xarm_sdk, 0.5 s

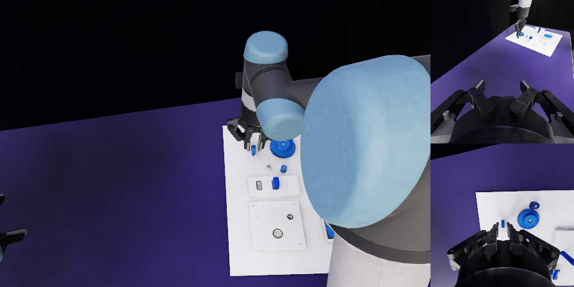R 537 -137 46, 0 0 -100, -18 -98 0, 21. L 398 364 138, 39 -66 -64, -86 -50 0, 85. Camera 7 61 803, 58 -11 -81, -19 -98 0
right.set_servo_cartesian([537.1, -136.6, 45.5, 179.8, -0.1, -10.2])
right.set_gripper_position(207)
left.set_servo_cartesian([397.6, 364.2, 138.4, -180.0, -50.0, -59.7])
left.set_gripper_position(848)

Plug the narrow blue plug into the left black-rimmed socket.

right.set_servo_cartesian([536.7, -136.6, 37.9, 179.7, 0.4, -10.6])
right.set_gripper_position(116)
left.set_servo_cartesian([397.8, 364.1, 138.6, -179.8, -50.1, -59.9])
left.set_gripper_position(849)
